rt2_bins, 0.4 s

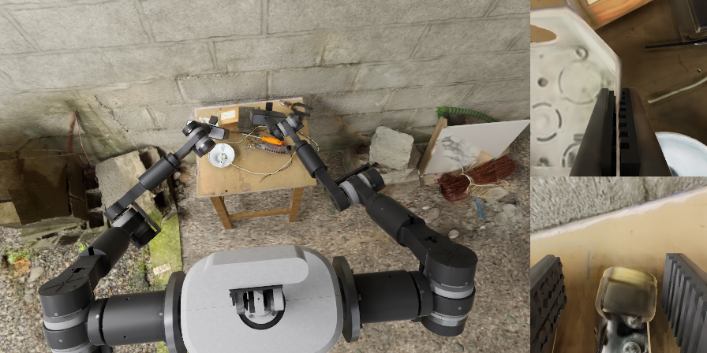R 801 -64 39, 76 12 -64, -7 -96 -26, 43. L 683 136 105, 44 -18 -88, -37 -93 1, 2. Camera -30 -16 1351, 37 -2 -93, -8 -100 -1

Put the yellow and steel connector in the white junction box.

0 128 128 119 129 130 127 223 54 129 131 129 127 33 255
